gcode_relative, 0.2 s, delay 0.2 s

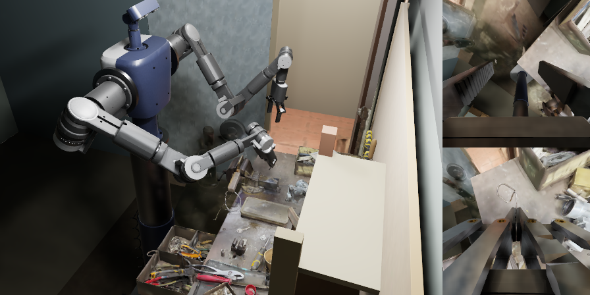R 503 183 90, 14 54 -83, 93 -36 -8, 1. L 443 429 182, -11 5 -99, 67 -73 -11, 74. Camera 782 -1242 1161, -28 78 -56, 94 34 0

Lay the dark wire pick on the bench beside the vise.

T1 G91 G1 X7.9 Y12.6 Z-14.7 A2.0 B-3.1 C2.0 S0.0
